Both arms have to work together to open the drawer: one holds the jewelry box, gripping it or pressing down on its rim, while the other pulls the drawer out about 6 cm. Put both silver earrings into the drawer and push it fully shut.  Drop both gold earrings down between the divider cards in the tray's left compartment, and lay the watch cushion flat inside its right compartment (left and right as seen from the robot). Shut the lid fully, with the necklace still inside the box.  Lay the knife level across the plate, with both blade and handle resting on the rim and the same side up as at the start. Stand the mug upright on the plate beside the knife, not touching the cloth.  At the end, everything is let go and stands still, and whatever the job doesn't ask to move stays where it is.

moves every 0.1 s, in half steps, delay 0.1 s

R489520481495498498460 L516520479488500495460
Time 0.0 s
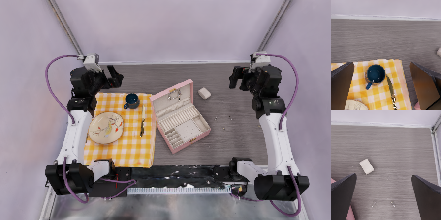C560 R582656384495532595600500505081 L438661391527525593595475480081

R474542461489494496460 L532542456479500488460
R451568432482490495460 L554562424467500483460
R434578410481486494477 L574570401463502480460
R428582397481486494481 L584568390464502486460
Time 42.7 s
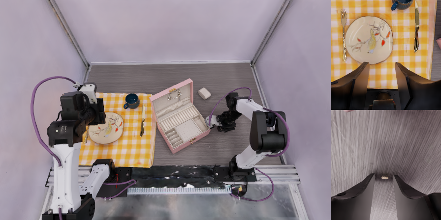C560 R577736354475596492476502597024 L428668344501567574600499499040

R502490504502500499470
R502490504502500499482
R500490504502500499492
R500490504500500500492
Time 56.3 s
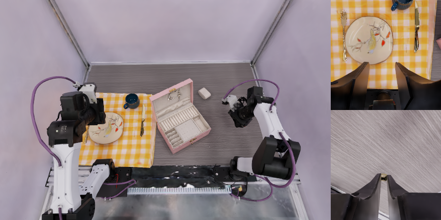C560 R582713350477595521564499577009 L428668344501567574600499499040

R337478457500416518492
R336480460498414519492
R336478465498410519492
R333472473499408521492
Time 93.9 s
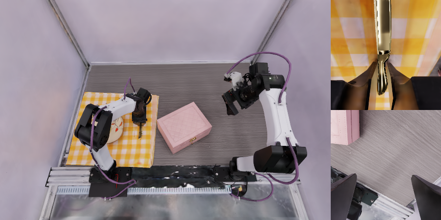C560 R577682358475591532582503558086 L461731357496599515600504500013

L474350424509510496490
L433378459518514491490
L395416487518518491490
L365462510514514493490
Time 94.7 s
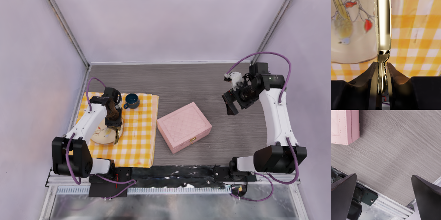C560 R577682358475591532582503558086 L432717349500598519600500503013

L454532547522508500490
L468534536517504498490
L477534527511502499490
L485516528513502500490
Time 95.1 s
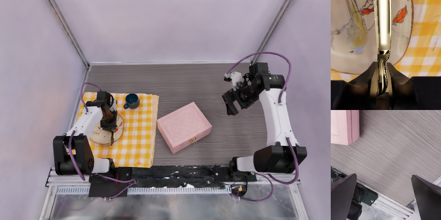C560 R577682358475591532582503558086 L427725349500598518600499502013

L491500531515504499490
L493488535518504500490
L493486535516504501490
L491486531516502501490
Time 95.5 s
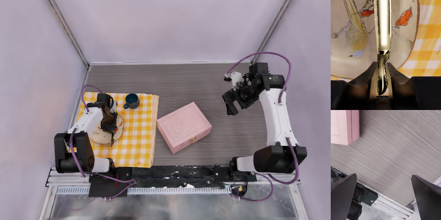C560 R577682358475591532582503558086 L427727349501598519600499501013

L490486529514502502490
L491486527513502500490
L495486522512502501490
L497486517509502500490
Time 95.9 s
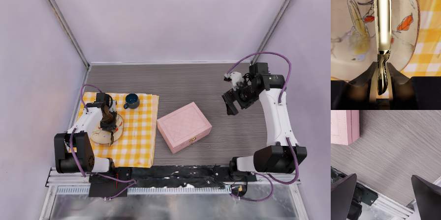C560 R577682358475591532582503558086 L426727351501598522600499500013

L500488513507502501490
L500488509
L501490506
L501492506
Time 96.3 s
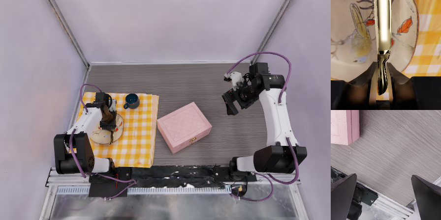C560 R577682358475591532582503558086 L426726352501597524600499500013

L500494504
hold
hold
L501502497
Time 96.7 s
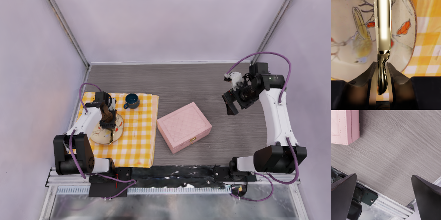C560 R577682358475591532582503558086 L425725353501597525600499500013

L501502497
L501502497
L501502497
hold
L501502497
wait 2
L498502496
L500508500
L500512504502498499490
L502518504
L502522504
L504528498
L504534489495498498490
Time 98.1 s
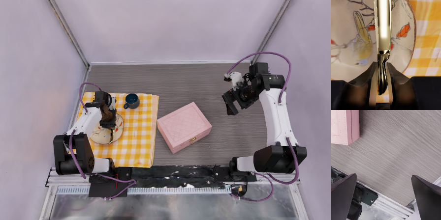C560 R577682358475591532582503558086 L425725355500596528600500500013

L504534485493498499490
L502530486493498499490
L504524489496498500519
L502520490497498499519
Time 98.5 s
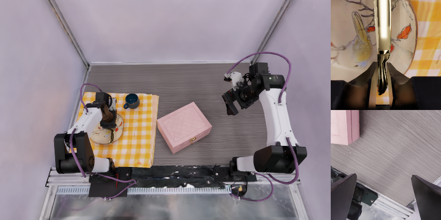C560 R577682358475591532582503558086 L425727354501596527600500500021

L502520490496498500517
L503520488
L503518488
L502514490
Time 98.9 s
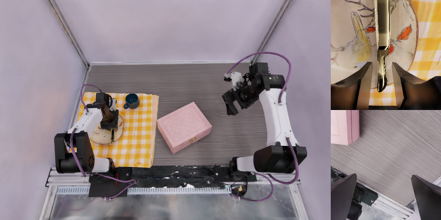C560 R577682358475591532582503558086 L426729353501597525600499500030

L500506496
hold
hold
L501476484493500499500
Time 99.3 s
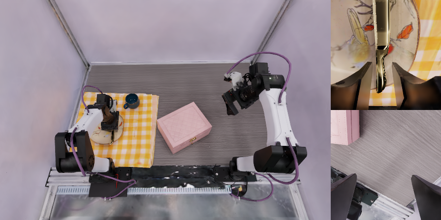C560 R577682358475591532582502558086 L426729353501597525600499501030

L501452466486500498500
L502412486491500500500
L503372516503500501500
L516372583521506503511
L528392626531512505511
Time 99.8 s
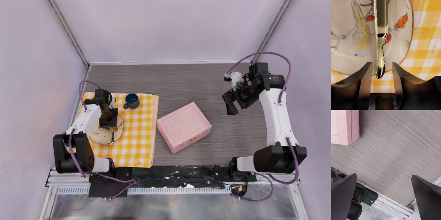C560 R577682358475591532582502558086 L428714359501596528600499499036

L541436647529516506507
L543472657528518506500
L542486660528516506500
L542482664532518507500
